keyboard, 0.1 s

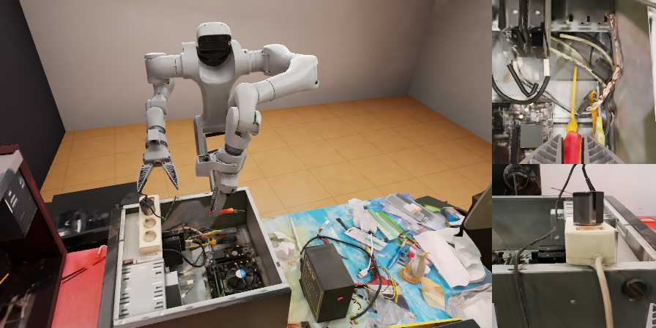R -306 712 888, 18 35 -92, -98 0 -20, 119. L -104 722 786, -28 96 -2, -23 -5 97, 15. Base. Camera 896, 0 56 83, 100 0 0

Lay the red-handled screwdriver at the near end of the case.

L> a1 f7 x15
